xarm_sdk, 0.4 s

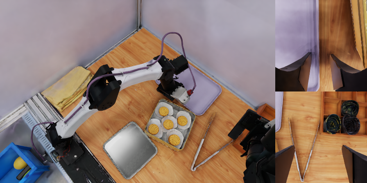R 468 -196 273, 82 -7 -57, 5 -98 19, 86. L 512 135 20, 14 -38 -91, -99 -1 -15, 35. Camera 156 2 764, 31 30 -90, 71 -71 0
right.set_servo_cartesian([468.2, -196.0, 273.5, 161.6, -53.2, 17.9])
right.set_gripper_position(850)
left.set_servo_cartesian([512.2, 135.2, 19.6, -170.7, -22.2, -93.2])
left.set_gripper_position(345)

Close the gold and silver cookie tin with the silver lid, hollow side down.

right.set_servo_cartesian([468.3, -196.1, 273.5, 161.6, -53.3, 17.9])
left.set_servo_cartesian([497.6, 144.8, 55.0, -174.3, -20.2, -91.2])
left.set_gripper_position(352)
